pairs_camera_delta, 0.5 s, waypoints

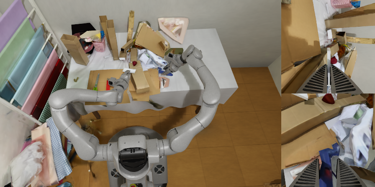R 188 -179 1328, -42 24 87, 32 -86 39, 46. L -92 -167 1277, 19 -55 81, 7 -82 -57, 7. Camera 1165, -1 -47 -88

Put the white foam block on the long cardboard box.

R: position x=+0 y=+0 z=+0 rotation rx=+0.0 ry=+0.0 rz=+0.0 grip=-37 | L: position x=+59 y=+17 z=+8 rotation rx=+5.2 ry=+2.6 rz=+3.4 grip=-5
